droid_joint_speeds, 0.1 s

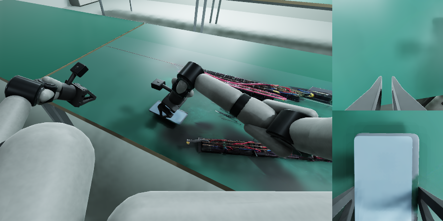R joints -36 7 -44 -87 10 71 -28, 558 59 38, 21 35 -91, 84 -54 -1, 76. L joints 3 55 20 -115 22 46 -54, 557 357 115, 58 -42 -70, -60 -80 -1, 12. Torso joints 571. Base. Camera 63 58 535, 70 1 -71, 0 -100 -1

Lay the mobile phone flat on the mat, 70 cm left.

[0.05, -0.15, 0.00, 0.18, -0.05, -0.08, 0.08, 0.61, 0.00, 0.00, 0.00, 0.00, 0.00, 0.00, 0.00, 0.85, 0.000, 0.000, 0.000, 0.00]
